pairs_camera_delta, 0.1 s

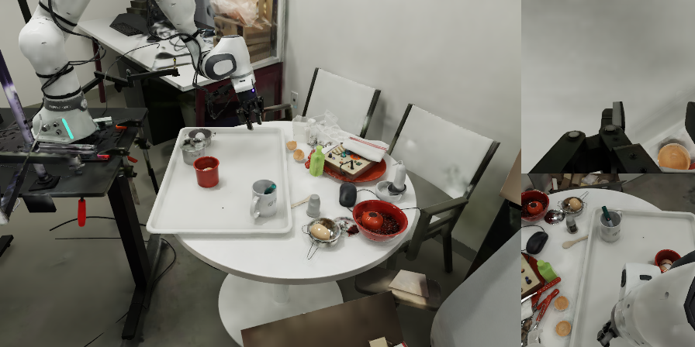R -21 -189 1459, 23 83 51, 65 -52 56, 48. Camera 828, 0 -81 -59

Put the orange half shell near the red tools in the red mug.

position x=+39 y=+14 z=-10 rotation rx=-2.5 ry=-4.8 rz=-3.5 grip=-1
